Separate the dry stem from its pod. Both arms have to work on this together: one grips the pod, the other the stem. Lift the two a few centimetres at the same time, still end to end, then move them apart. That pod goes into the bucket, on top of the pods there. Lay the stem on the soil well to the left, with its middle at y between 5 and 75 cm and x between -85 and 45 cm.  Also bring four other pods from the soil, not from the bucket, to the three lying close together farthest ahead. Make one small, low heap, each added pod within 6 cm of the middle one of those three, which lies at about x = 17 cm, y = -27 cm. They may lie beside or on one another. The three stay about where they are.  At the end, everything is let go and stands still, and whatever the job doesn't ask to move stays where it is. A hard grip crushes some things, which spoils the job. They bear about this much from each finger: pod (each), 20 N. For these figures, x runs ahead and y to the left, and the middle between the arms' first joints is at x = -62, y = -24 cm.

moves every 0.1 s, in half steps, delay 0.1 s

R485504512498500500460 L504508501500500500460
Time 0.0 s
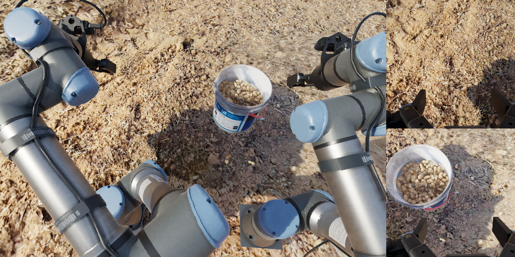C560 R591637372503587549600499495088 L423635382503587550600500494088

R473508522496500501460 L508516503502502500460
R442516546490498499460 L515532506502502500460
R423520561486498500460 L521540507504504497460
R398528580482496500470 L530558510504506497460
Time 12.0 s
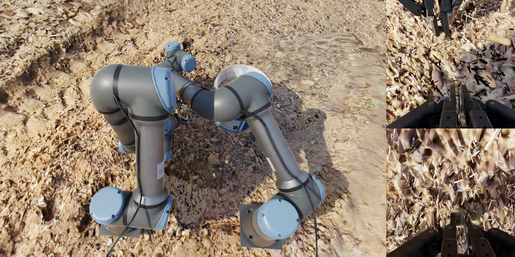C560 R482751440506594466598500517013 L483751411517578560598494480010

hold
hold
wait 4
L500502500502500500490
L500502500502500500490
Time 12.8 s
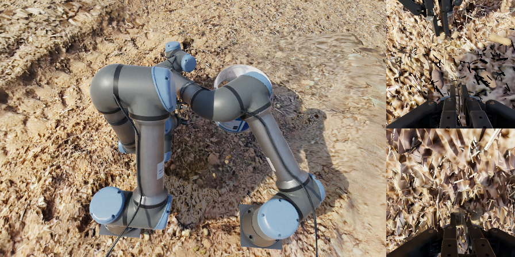C560 R482751440506594466598500517013 L483751411517578561598495480010

L500502500502500500490
hold
hold
hold
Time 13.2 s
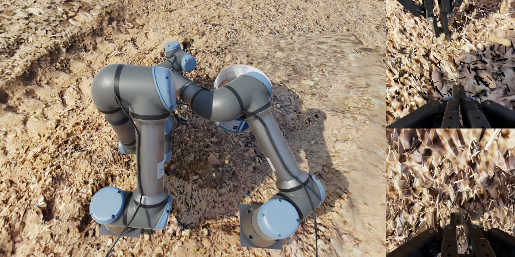C560 R482751440506594466598500517013 L483751411517577562598495480003

R500486500 L500488498
R500474500 L500476498
R498460500 L500460500
R498454502 L500456502
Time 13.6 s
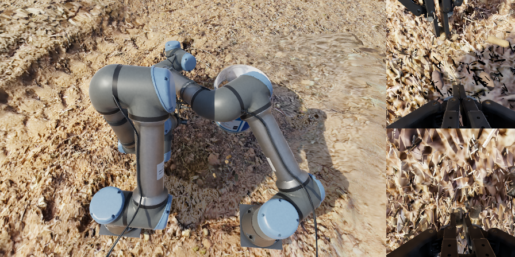C560 R482749439507594465598500517013 L483749411517577561598495480003

R498456500 L500456500
R498460500 L500462500
R498474500 L500476500
R496486503 L500488502
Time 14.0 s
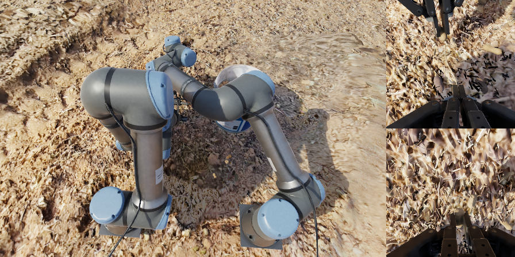C560 R482742439507594465598500517013 L483742411517577561598495480003

R498494502
R498496502
hold
hold
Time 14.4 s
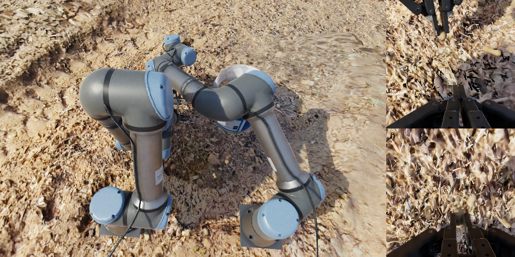C560 R482741440506594466598500517013 L483742411517577561598495480003

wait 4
R504488516 L495500495
R508480531 L490500489
R520450544502502502500 L483498480
R528430543504502499500 L479496477
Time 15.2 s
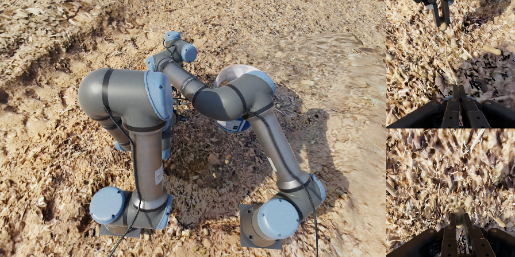C560 R483738443506594466598500517013 L482742410517577561598495480002

R535390520508502501500 L470496472
R533364502510502501500 L464498471
R536348481510504503500 L452498474
R536348483510506501500 L445500479
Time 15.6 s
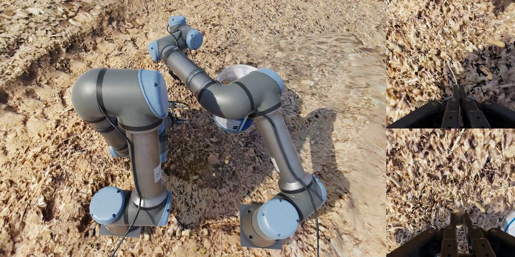C560 R489718446505595471599500516013 L477741405517577561598495480002

R542350480510506501500 L436500488
R544352482512504500500 L431502495
R559362476512504502500 L427502500
R573372470512504502500 L425504500
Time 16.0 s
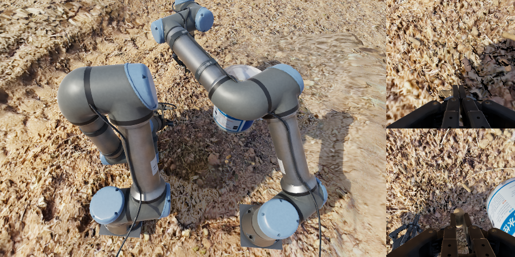C560 R496691443503597477599500513013 L465741403517577561598495480002

R600400462512504502500 L425504500
R616422458514502502500 L426504502
R631458456514502502500 L428504502
R633480456512502500500 L427504500
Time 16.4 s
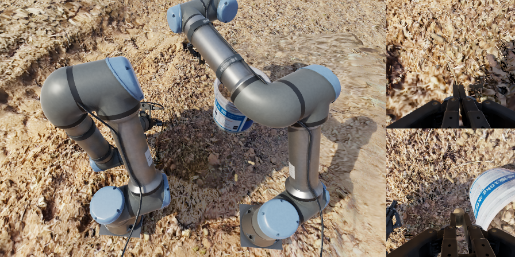C560 R514673436501599486599500511013 L452742403517577562598495480002

R635506456510500501500 L427504500
R633516456510500501500 L429502499
R634522458510500501500 L437502500
R632522458510500501500 L443502499
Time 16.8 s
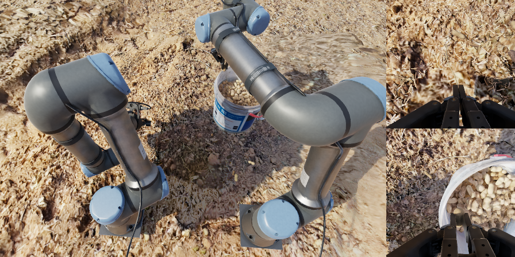C560 R539673428501600493599500511013 L439742403517577561598495480002

R624522461510500501500 L456504500
R614522463508500501500 L462502501
R583516473506500501500 L474502501
R558510480 L480500501
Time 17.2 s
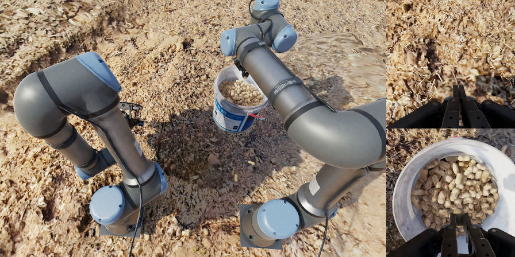C560 R560677421500600499599500511013 L431743403517577561598495480002

R525504493 L492500499
R512504496
hold
hold
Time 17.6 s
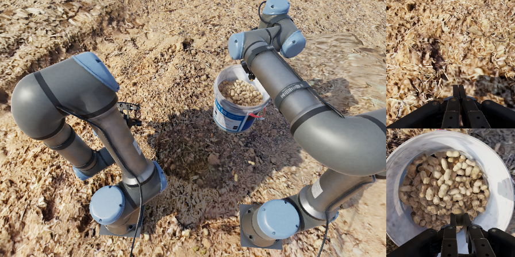C560 R566678419500600500599500511013 L429743403517577561598495480002

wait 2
R500518500 L500508512
R500536500 L501514524
R500566500 L501526540
R500586502 L504530548
R500598500 L505536550
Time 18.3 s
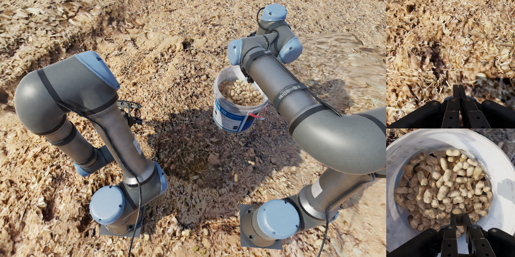C560 R566685419500600500599500511013 L429745408517577562598495480002

R500596500 L504538546
R500574500 L502536530
R498556500 L502532516
R498528500 L501520504
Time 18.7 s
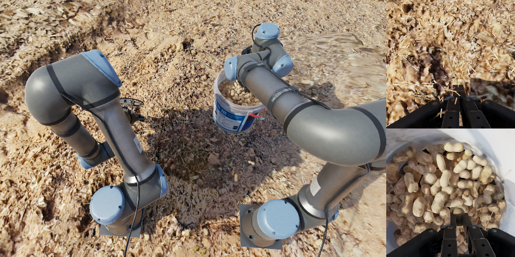C560 R566701419500600500599500511013 L429752416517577562598495480002

R500514500 L500510502
hold
hold
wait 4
R500498500502500500517 L500500500498500500522
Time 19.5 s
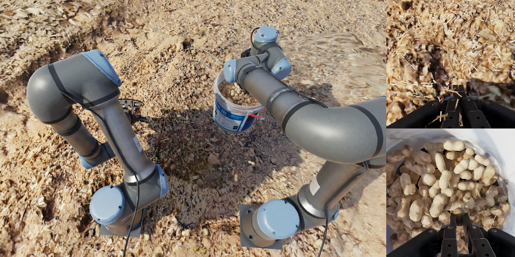C560 R566703419500600500599500511013 L430753416517577562598495480002

R500498500502500500517 L500500500498500500522
R500484500502500500517 L500482498500500500522
R498470498 L499464496502500500510
R498436500 L509436491498498500500
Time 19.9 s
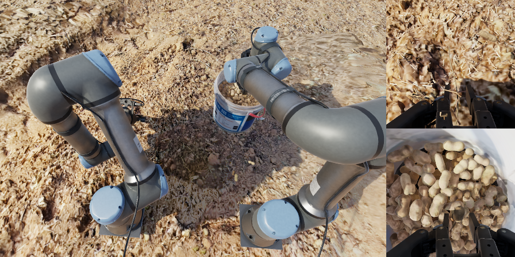C560 R566702419500600500599500511030 L430752416517577561598494480024

R500416500 L517422490492498501500
R500390500 L552430495478494505500
R502382498 L579450502467492506500
R510376487 L612478507457488510500
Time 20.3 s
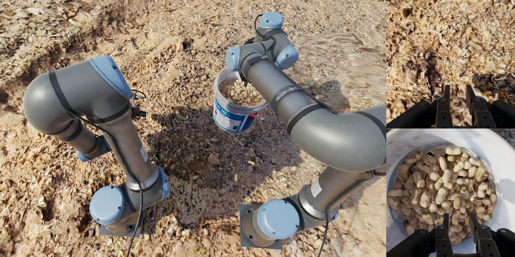C560 R566687419500600500599500511030 L435740414515582555598494483024

R519378475 L620492506451486509500
R534390455 L630508505449486509500
R543398446 L630510505449486509500
R548424437 L617516503453486510500
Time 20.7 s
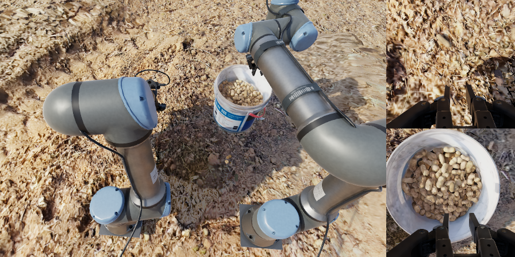C560 R570666414500600500599500511030 L457739416506596528600495493024

R546438439 L605516500457488508500
R536462453 L574514498469492506500
R526474466 L552510499478494503500
R512490484 L522506499490496503500
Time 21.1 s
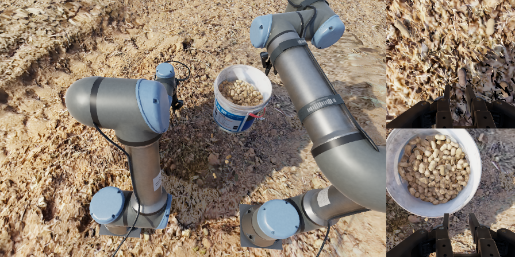C560 R577655404500600501599500511030 L475742416501600504600499500024

R505496493 L510502499
hold
hold
hold
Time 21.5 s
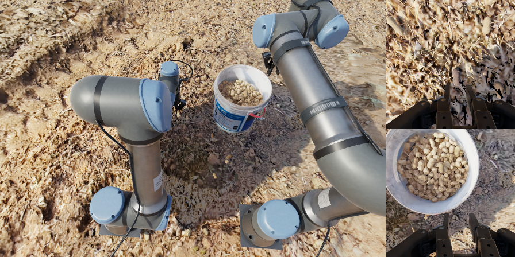C560 R578654403500600501599500511030 L477743416500600501600500502024

hold
L498512502500496500500
L499524506500492500500
L499540510500490500500
L500546512500490500500
L499540510500494500500
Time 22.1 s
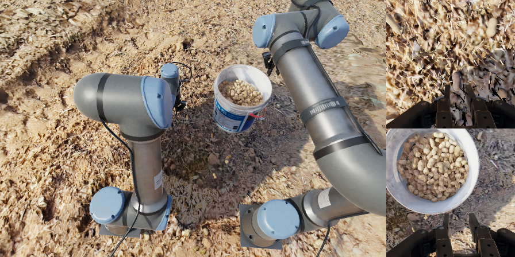C560 R578654403500600501599500511030 L477747417500600501600500506024

L499532506
L498516502
L498508502
hold
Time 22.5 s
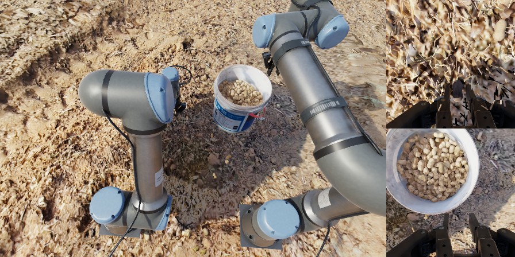C560 R578654403500600501599500511030 L477752418500600501600500508024

hold
L500500500500498500487
L498500502500498500487
L500500502500498500487
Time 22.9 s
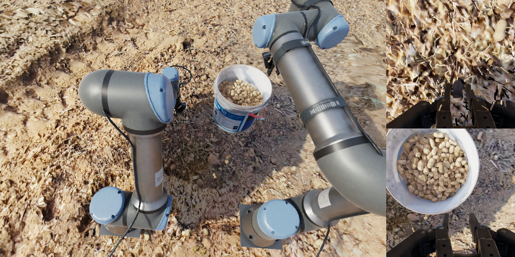C560 R578654403500600501599500511030 L477753418500600501600500508018

hold
L500478500
L500458498
L500442500
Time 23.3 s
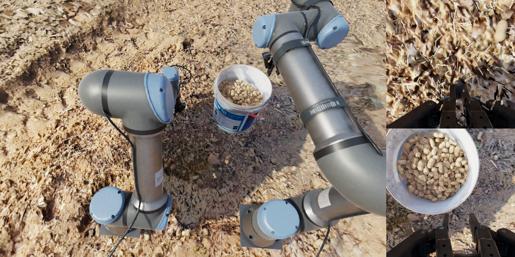C560 R578654403500600501599500511030 L477751418500600500600500509011

L500444502
L500464502
L500482502
L500496500
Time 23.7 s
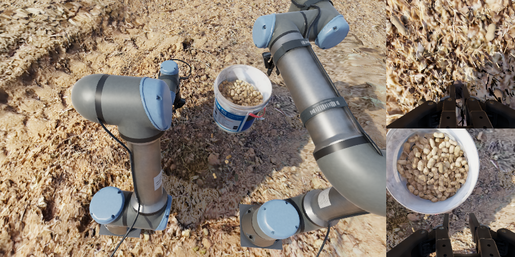C560 R578654403500600501599500511030 L477743418500600500600500509011

hold
hold
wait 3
L512496515
L526494529
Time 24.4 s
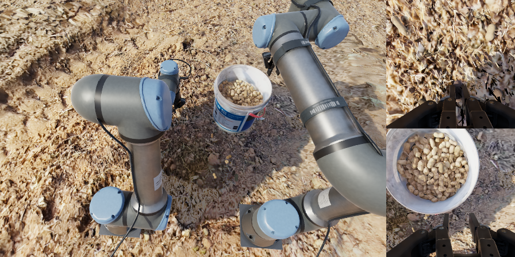C560 R578654403500600501599500511030 L477743418500600501600500509011

L552492558
L568492574
L587492593
L592494599
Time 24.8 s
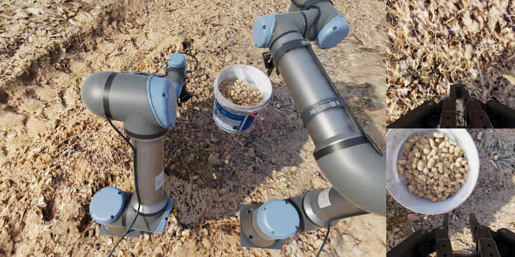C560 R578654403500600501599500511030 L486740429500600501600500509011

L596498602
L596502602
L596506602
L596510602
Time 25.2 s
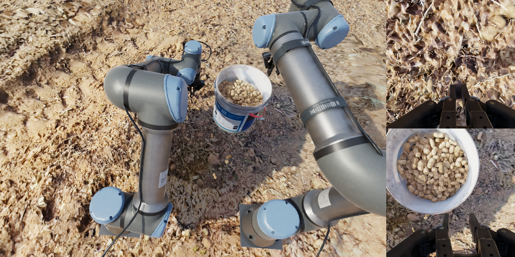C560 R578654403500600501599500511030 L504739447500600501600500509011

L587512595
L582514586
L559512563
L542510543
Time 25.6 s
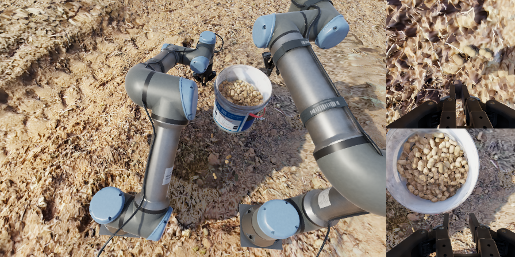C560 R578654403500600501599500511030 L519740465500600501600500509011

L518508518
L509506507
L500506500
L500504500
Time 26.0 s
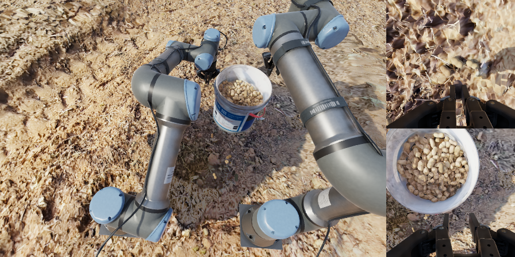C560 R578654403500600501599500511030 L523741468500600501600500509011

L500504500
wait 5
L502502514500496500500
L502502530500490500500
L506506558500478500500
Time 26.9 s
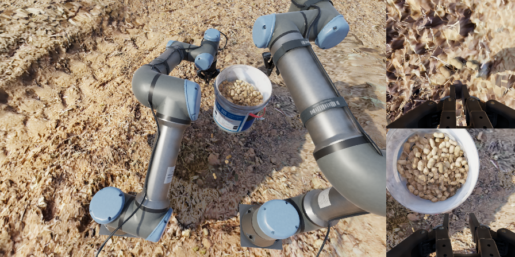C560 R578654403500600501599500511030 L523741470500600501599500510011

L506508574500470500500
L507528566500474500500
L504544546500482500500
L501548520500492500500
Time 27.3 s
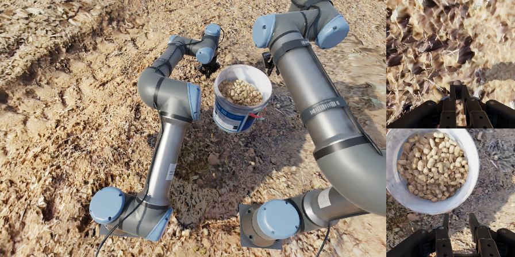C560 R578654403500600501599500511030 L525744481500600501597500525011

L499536510
L498520502
L498510500
hold
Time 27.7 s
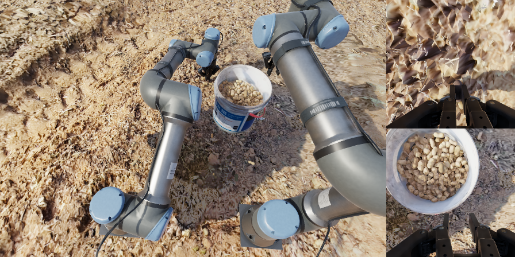C560 R578654403500600501599500511030 L525750483500600501596500528011

hold
hold
L500500500500500500513
L500498500500500500513
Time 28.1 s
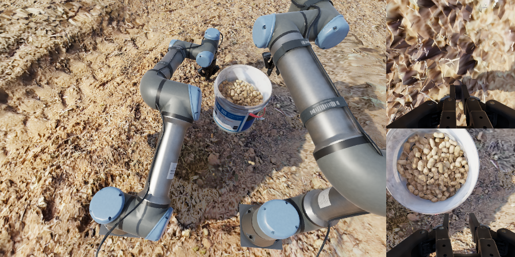C560 R578654403500600501599500511030 L525751483500600501596500528011

L500478500500500500513
L500458498
L491436479
L484430458502502498500
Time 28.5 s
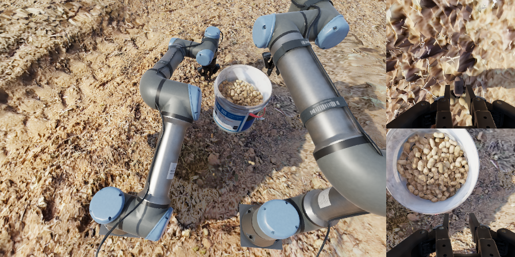C560 R578654403500600501599500511030 L524747482499600500596501528024

L468454413500504498500
L459478386500506500500
L450496363500506500500
L448496364502506500500
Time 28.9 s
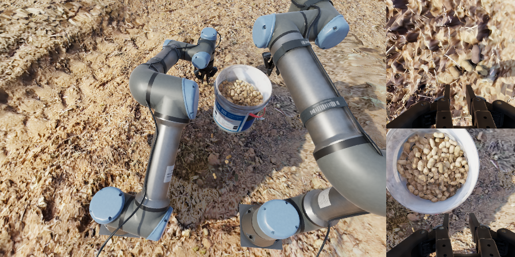C560 R578654403500600501599500511030 L518741466500600500597500525024

L447500362502506500500
L449502361502506500500
L449504359500506500500
L447504360500506500500
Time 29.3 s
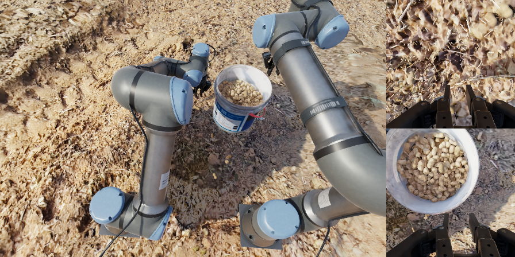C560 R578654403500600501599500511030 L509742440500600501598500522024

L450506369500506500500
L454506379502506500500
L468504411
L477502436
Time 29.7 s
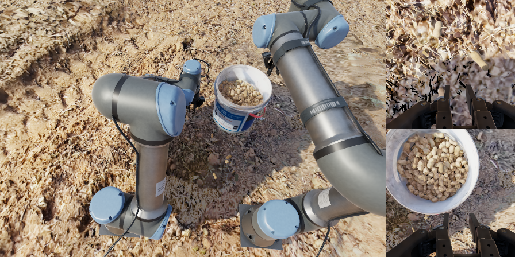C560 R578654403500600501599500511030 L500743417500600501598500518024

L491500475
L497498490
L500496502
hold
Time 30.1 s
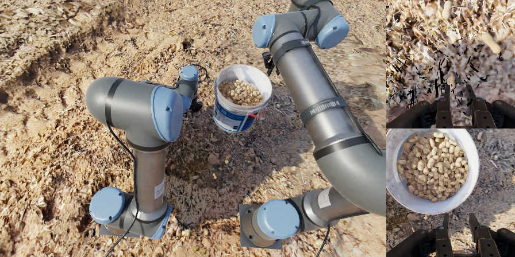C560 R578654403500600501599500511030 L498743411500600501598500518024

hold
L493512505500506500500
L485526510500510500500
L485538510500508500500
L491540505
L498526500
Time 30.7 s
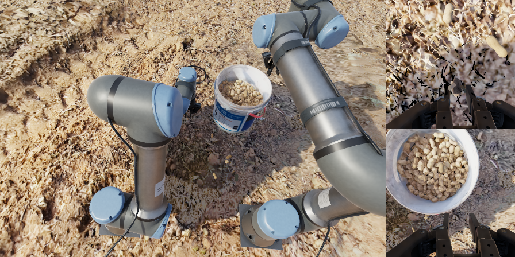C560 R578654403500600501599500511030 L496747413500600501599500514024

L498514498
hold
hold
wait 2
L500502500500502500486
